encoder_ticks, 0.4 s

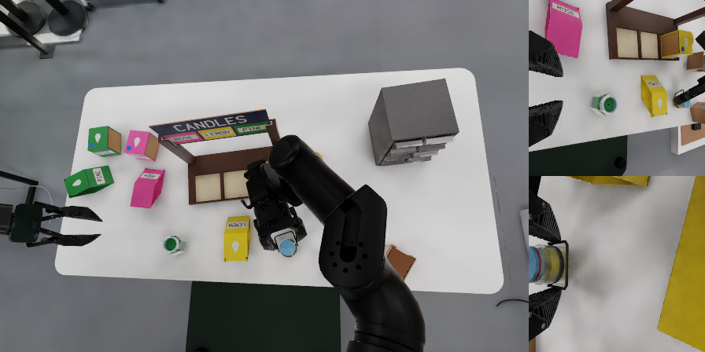R joints -78 -16 111 -50 -169 74 -67, 330 -132 19, -41 -15 -90, 36 -93 -1, 53. L joints 61 89 43 -105 35 -2 -61, 348 317 157, 2 -64 -77, -100 -4 0, 30. Camera 305 -201 861, 24 16 -96, 4 -99 -15
1165,1871,3312,1474,131,2894,1281,53,2745,3057,2534,852,2449,2026,1350,30

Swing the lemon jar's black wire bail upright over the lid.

1159,1749,3256,1230,243,2744,1303,12,2745,3057,2534,852,2449,2026,1350,30
